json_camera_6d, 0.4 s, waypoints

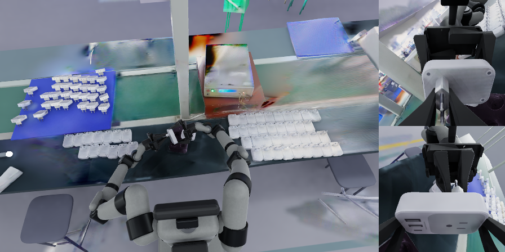R -87 53 1236, -92 36 12, -38 -90 -22, 82. L -125 51 1224, 87 -43 24, 38 90 23, 14. Camera 1255, -2 -54 -84
{"right": {"position": [-0.087, 0.053, 1.236], "rotation": [-0.026, 0.248, -0.968, -0.380, -0.898, -0.220], "gripper": 0.082}, "left": {"position": [-0.125, 0.051, 1.224], "rotation": [0.317, 0.105, -0.942, 0.379, 0.897, 0.228], "gripper": 0.014}}

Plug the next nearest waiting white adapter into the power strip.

{"right": {"position": [-0.087, 0.053, 1.236], "rotation": [-0.021, 0.247, -0.969, -0.375, -0.900, -0.222], "gripper": 0.041}, "left": {"position": [-0.124, 0.051, 1.224], "rotation": [0.325, 0.096, -0.941, 0.374, 0.901, 0.221], "gripper": 0.000}}
